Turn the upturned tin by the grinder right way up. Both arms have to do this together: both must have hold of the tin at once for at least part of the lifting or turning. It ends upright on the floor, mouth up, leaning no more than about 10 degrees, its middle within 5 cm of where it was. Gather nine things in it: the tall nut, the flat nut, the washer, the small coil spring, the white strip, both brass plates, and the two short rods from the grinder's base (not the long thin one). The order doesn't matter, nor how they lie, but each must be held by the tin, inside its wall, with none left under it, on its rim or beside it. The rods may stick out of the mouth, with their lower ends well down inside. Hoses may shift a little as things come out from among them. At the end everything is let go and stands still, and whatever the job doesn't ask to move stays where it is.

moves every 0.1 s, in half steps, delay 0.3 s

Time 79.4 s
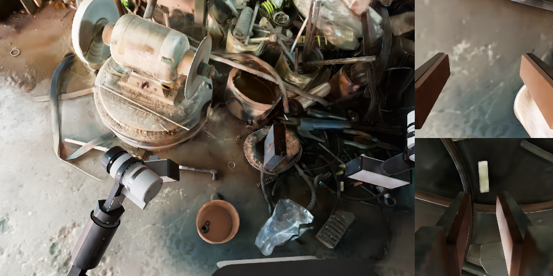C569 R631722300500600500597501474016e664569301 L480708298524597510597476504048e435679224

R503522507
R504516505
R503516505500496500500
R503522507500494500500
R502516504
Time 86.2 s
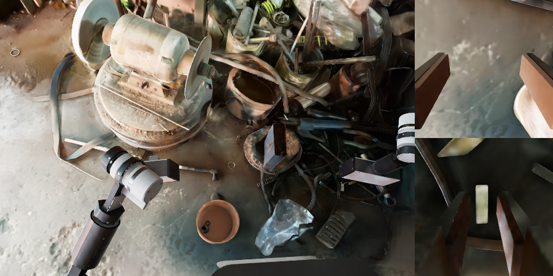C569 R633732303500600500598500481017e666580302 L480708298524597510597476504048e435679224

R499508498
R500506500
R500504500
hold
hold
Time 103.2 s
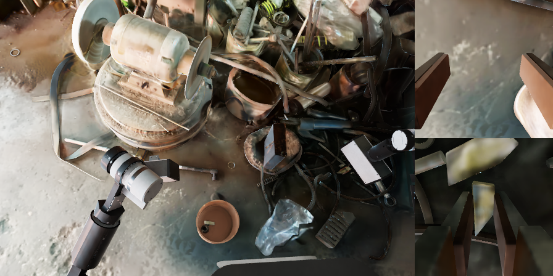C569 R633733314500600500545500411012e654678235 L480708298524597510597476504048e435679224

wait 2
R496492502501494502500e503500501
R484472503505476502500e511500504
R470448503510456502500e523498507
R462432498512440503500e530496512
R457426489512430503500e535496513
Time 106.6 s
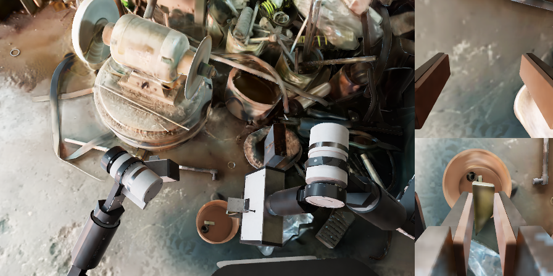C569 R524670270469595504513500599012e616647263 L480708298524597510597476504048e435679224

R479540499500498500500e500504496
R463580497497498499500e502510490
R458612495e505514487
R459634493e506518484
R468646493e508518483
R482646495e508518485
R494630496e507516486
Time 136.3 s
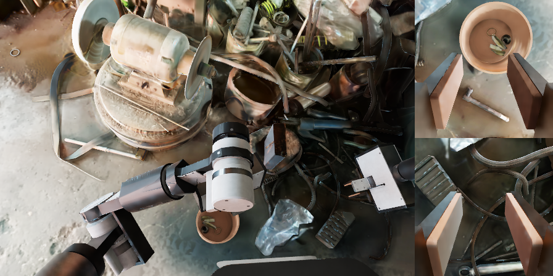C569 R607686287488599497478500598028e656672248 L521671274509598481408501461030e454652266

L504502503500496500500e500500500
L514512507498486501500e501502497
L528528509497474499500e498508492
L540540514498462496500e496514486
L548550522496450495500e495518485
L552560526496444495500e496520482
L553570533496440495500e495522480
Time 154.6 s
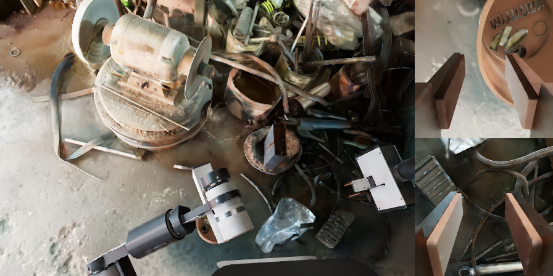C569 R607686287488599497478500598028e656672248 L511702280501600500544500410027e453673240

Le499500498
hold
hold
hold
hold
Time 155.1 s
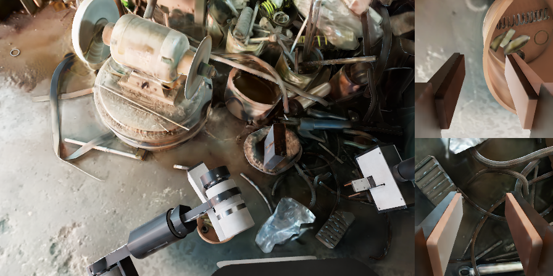C569 R607686287488599497478500598028e656672248 L511702280500600500554500416027e454673239

L501506502500500500495
L503512501500500500495
L500518500
L500520500
L500520500e508510479
L499520498e510510475
L501522497
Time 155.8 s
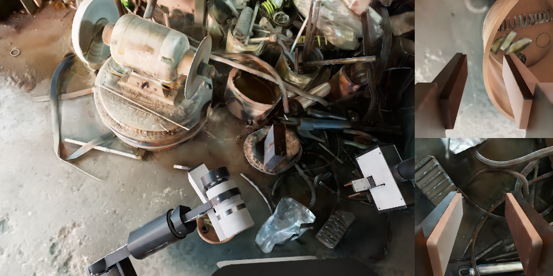C569 R607686287488599497478500598028e656672248 L511705280500600500555500416024e453674238

L500522500
L499520498
L499520498
L500512500500502500477e507506486
L500502500500500500477e510504489
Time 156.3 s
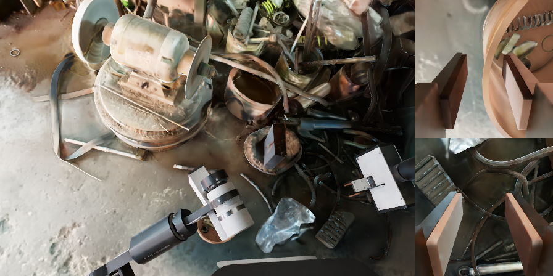C569 R607686287488599497478500598028e656672248 L511711280500600500555500416024e454675234

hold
hold
hold
L500492500
L500482500
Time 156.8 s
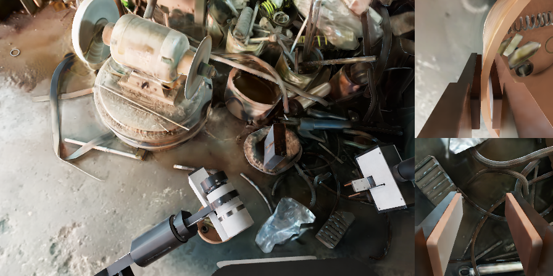C569 R607686287488599497478500598028e656672248 L511713280500600500554500416004e454676233

L500480500
L500480500
L501478502
L501478502
L501480502
L501480502
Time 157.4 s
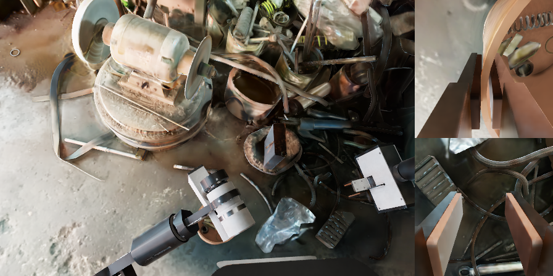C569 R607686287488599497478500598028e656672248 L511708280500600500554500416004e456675234

L501478502e516498501
L501478502e516496501
L502490499
hold
hold
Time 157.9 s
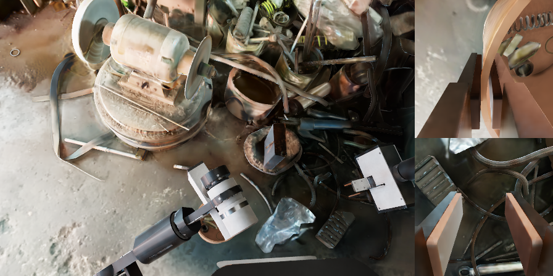C569 R607686287488599497478500598028e656672248 L511702280500600500555500416004e458674235

hold
L493494514501492502497e497494512
L474482554501472502497e488480541
L454466595501448502497e479464569
L442448616501434502497e476448586
L442436616502434499497e476442586
L452438595501444497497e480446571
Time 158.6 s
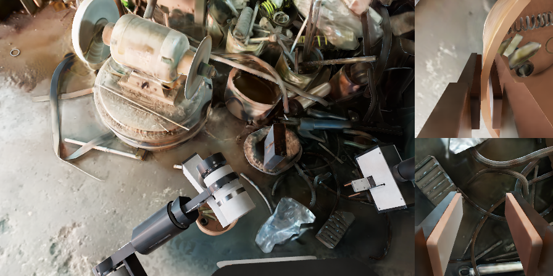C569 R607686287488599497478500598028e656672248 L507699288499600500568501426005e457671241

L469456561502464499497e488464545
L489482523502486499497e497486517
L497496504
hold
hold
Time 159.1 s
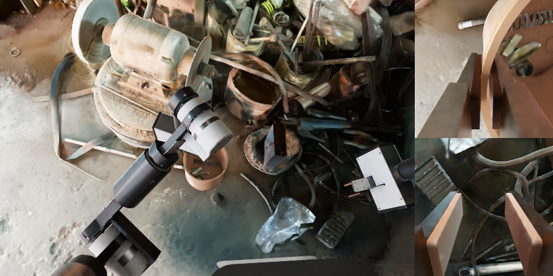C569 R607686287488599497478500598028e656672248 L495686311500600500594500466005e453660258

hold
L505504506e504496503
L514512520500490500497e511492508
L526520536500480500497e518484516
L535528552499474498497e525476521
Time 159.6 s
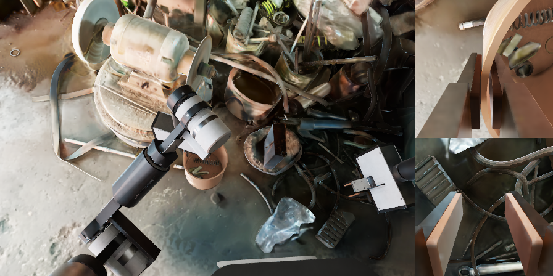C569 R607686287488599497478500598028e656672248 L495686312500600500594500467005e453659259

L540536561497468499497e531472523
L542542562498464501497e536468525
L540544563500462500497e536466525
L536546558500464500497e535464523
L530546550499466503497e534464521
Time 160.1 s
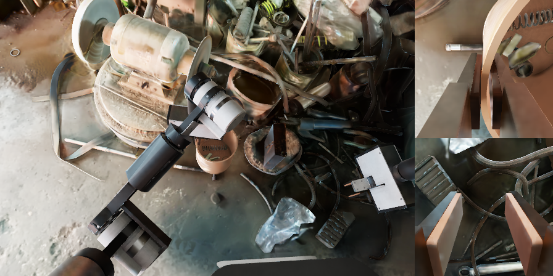C569 R607686287488599497478500598028e656672248 L505696326501600500600499495005e460653264

L526542541501470502497e531466519
L519534531501474502497e526474514
L512526521501482502497e520478510
L508514512500490500497e511486506
L502504504e506494504
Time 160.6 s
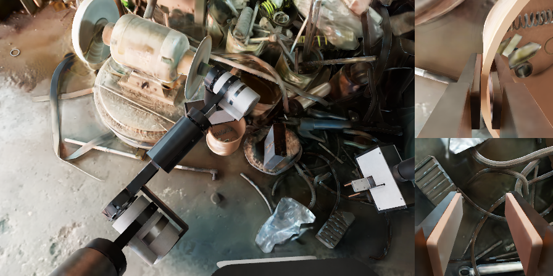C569 R607686287488599497478500598028e656672248 L513708339500600500596500527004e468645269

hold
hold
hold
hold
L501502502
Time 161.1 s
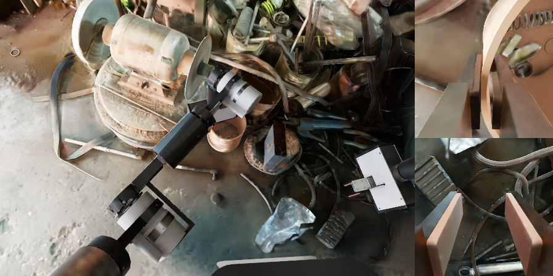C569 R607686287488599497478500598028e656672248 L514710341500600500595500531004e470643270

L500506500
L500506500
L500506500e476492516
Le471490518
L495502503
L500504500
L500506500
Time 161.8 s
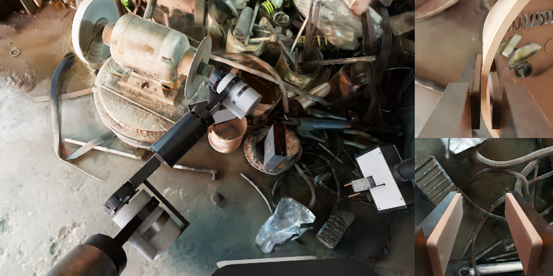C569 R607686287488599497478500598028e656672248 L515711341500600500595500531004e468642271

L500506500e482490513
L500506500e478488515
L495504503
L498504501
L499504503
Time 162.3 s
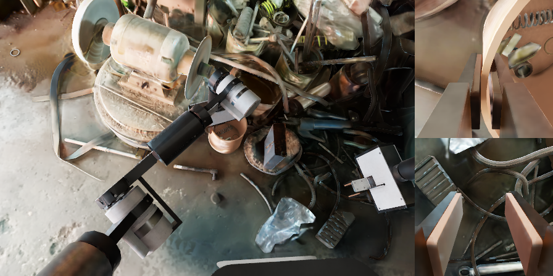C569 R607686287488599497478500598028e656672248 L515712341500600500595500531004e465640273

L498504501e487490510
L500504500500500500517e487490510
L498502501500500500517
L498500501500500500506
hold
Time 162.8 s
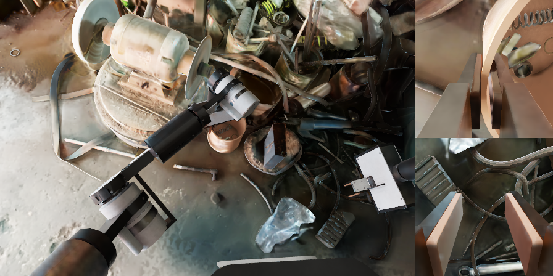C569 R607686287488599497478500598028e656672248 L514713341500600500595500531014e462639274

hold
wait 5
L500492500500500500530
L500482500500500500530
L500480500500500500509
L500480500
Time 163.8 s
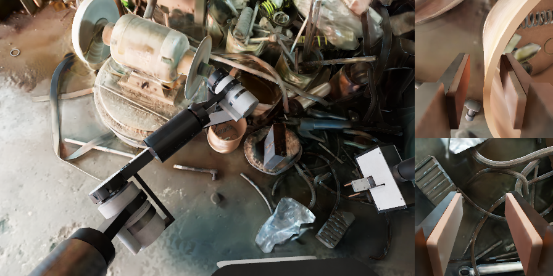C569 R607686287488599497478500598028e656672248 L514712341500600500595500531031e462639275

L500480500
L501480502e488486512
L501480502e486484513
L498478501
L500480500
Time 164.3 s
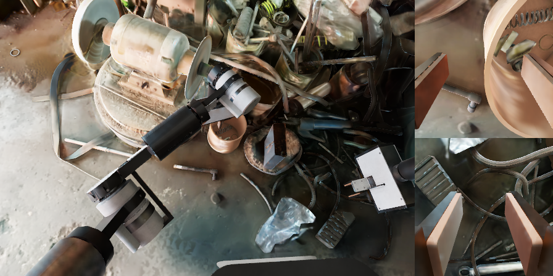C569 R607686287488599497478500598028e656672248 L514707341500600500595500531050e461637276

L500480500
L500488500
hold
hold
hold
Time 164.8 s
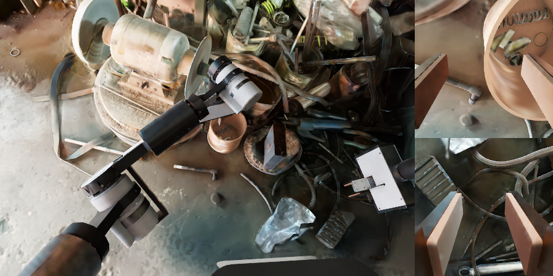C569 R607686287488599497478500598028e656672248 L514702341500600500595500530050e459635278

L500498496e499504498
L497494484e494516492
L489488468e485532483
L480482457497500499500e481544474
L468478446497498499500e478552466
L457474441499494498500e472558458
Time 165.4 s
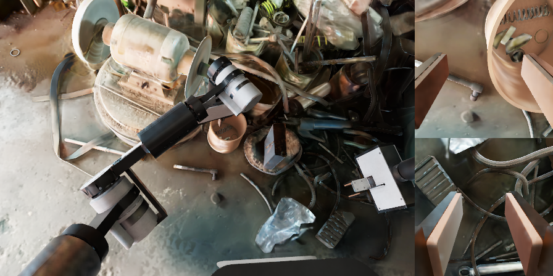C569 R607686287488599497478500598028e656672248 L513700337500600500595500531050e457639275

L443472439499492498500e472560454
L435470438502490499500e472558449
L428472436503488501500e472554449
L427476439503486501500e475546452
L435482446502488499500e479538459
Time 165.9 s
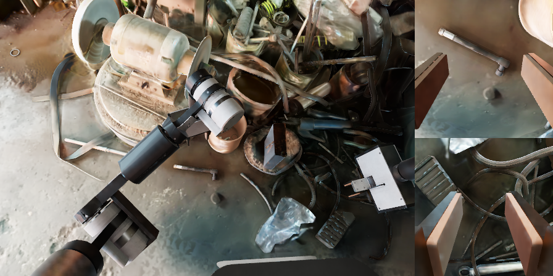C569 R607686287488599497478500598028e656672248 L501692323500600499594500535050e451652266

L450486459500490500500e485528467
L471492476501494502500e493514481
L491500491e497506493
hold
hold
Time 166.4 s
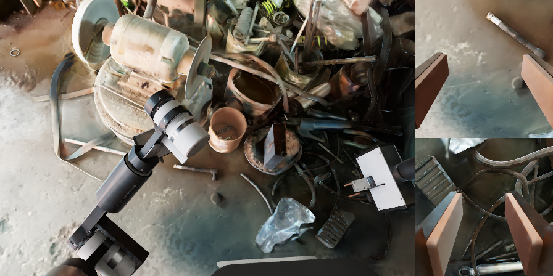C569 R607686287488599497478500598028e656672248 L484686309499600501589500545050e445662255

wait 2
L494502511500494500500e498496505
L481512544500482500500e490486516
L461522582501466502500e481474531
L440528608502454504500e475464541
L423530618504448503500e472458544
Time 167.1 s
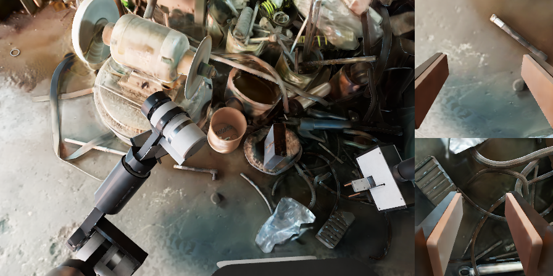C569 R607686287488599497478500598028e656672248 L483687311499600501587500549050e444662256

L412528614503448501500e471456542
L413524598503452501500e473458537
L427516574504462500500e480466527
L453508542502478499500e487480515
L484502514500492500500e496492506
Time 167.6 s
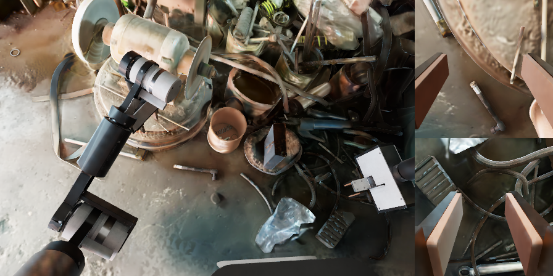C569 R607686287488599497478500598028e656672248 L464695340497600503556499583050e438653265

hold
hold
hold
hold
L510504498500506500495
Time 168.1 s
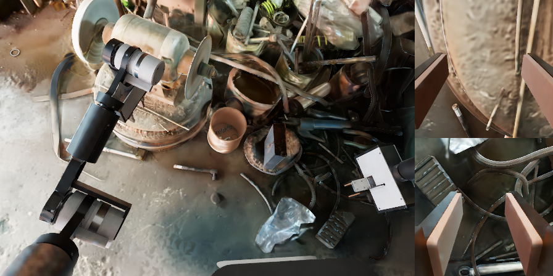C569 R607686287488599497478500598028e656672248 L456697348497600504544498590050e436648269

L522508494500510500495
L522508494500508500492
L522508494500510500492
L523510493498512501492
L522508494498510501492
L522508494500508500492
L523510493500510500492
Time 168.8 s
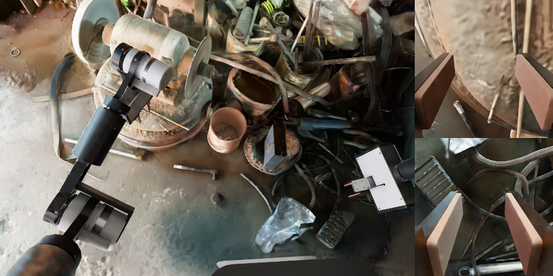C569 R607686287488599497478500598028e656672248 L461699347497600504551498586040e437649268

L522508494500510500492
L522508494500510500492
L525510493498510501492
L522508494498510501492
L518510496500510500492
